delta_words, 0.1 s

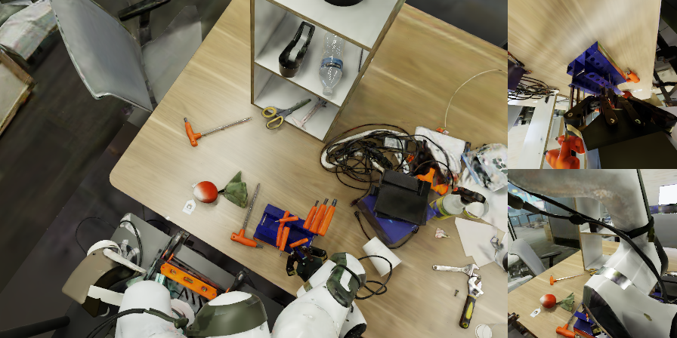R 140 1230 70, -30 72 62, -91 -3 -41, 10. Camera 1345, 1 97 26, 100 -1 0

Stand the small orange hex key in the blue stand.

R right 3 down 18 away 1 tipright 1 close 9
